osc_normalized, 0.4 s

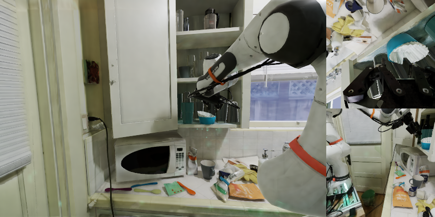R 543 -289 466, 38 -50 -78, 92 29 27, 44. Camera -74 448 563, 85 -52 -9, -53 -85 -2

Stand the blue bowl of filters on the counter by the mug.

[0.006, -0.062, 0.009, 0.026, 0.023, -0.079, -0.01]
